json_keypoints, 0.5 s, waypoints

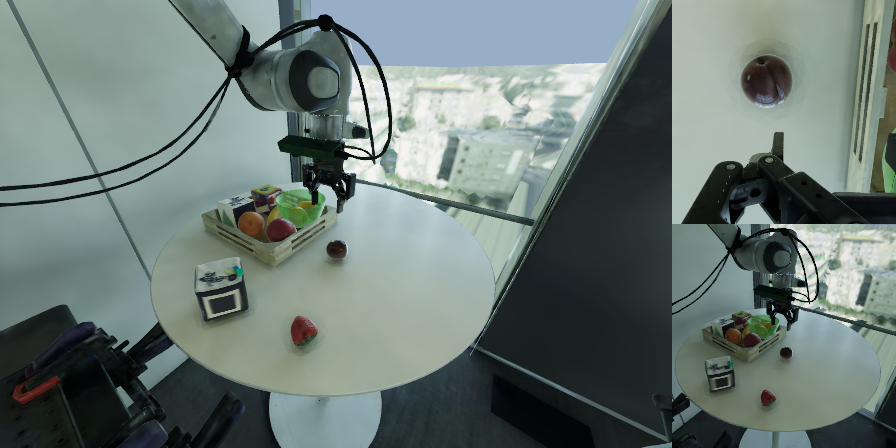R 671 -47 120, -2 0 -100, -2 100 0, 76. Camera 240 -365 377, 72 48 -50, 57 -82 3
{"arm": {"points": [673.9, -47.0, 240.2, 671.7, -94.7, 120.2, 670.0, 0.9, 120.3]}}

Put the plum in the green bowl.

{"arm": {"points": [639.8, -103.5, 208.5, 640.5, -150.6, 88.4, 638.7, -55.7, 88.6]}}
